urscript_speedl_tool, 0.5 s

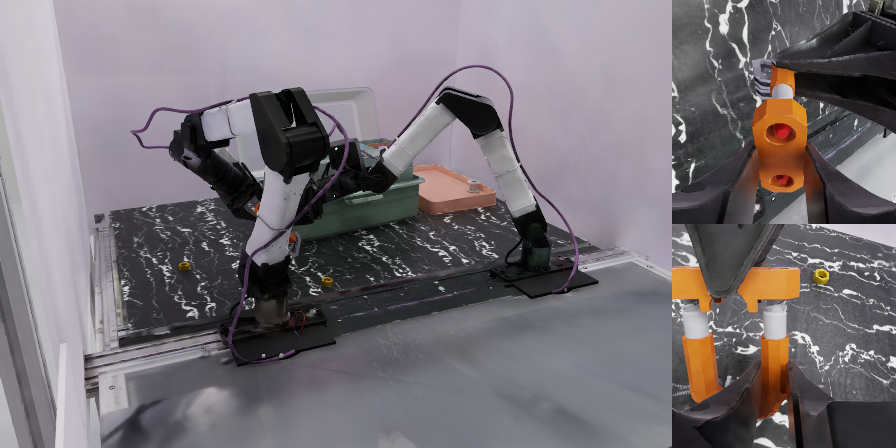R -124 464 1197, -90 20 -39, -43 -24 87, 17. L -155 429 1151, 44 67 59, 73 -65 19, 30. Camera 583, 0 37 93, 100 0 0

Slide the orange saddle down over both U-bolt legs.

speedl(in_tool([0.001, -0.001, 0.000, 0.00, 0.00, 0.00]), a=5) # right
rq_move(255) # right
speedl(in_tool([-0.009, 0.008, 0.000, 0.00, 0.01, 0.04]), a=5) # left
rq_move(255) # left
